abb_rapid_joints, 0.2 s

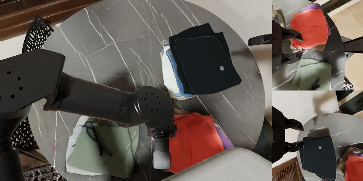R joints -126 -68 117 -80 59 -63 19, 548 -438 310, 48 8 -87, -3 100 8, 45. L joints -108 15 -124 -117 -2 0 -52, 284 -51 131, -2 -10 -99, 19 98 -11, 46. Camera 164 62 844, 41 -5 -91, -12 -99 0
T_ROB_R: MoveAbsJ [-125.8,-68.5,116.8,-80.4,59.3,-63.2,19.0], vmax, fine, tool0;
T_ROB_R: g_MoveTo 44.8;
T_ROB_L: MoveAbsJ [-107.9,14.8,-123.9,-116.6,-2.4,0.1,-51.8], vmax, fine, tool0;
T_ROB_L: g_MoveTo 46.4;

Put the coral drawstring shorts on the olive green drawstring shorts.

T_ROB_R: g_MoveTo 45.9;
T_ROB_L: MoveAbsJ [-107.8,15.0,-123.9,-115.9,-2.4,-0.6,-51.8], vmax, fine, tool0;
T_ROB_L: g_MoveTo 46.0;
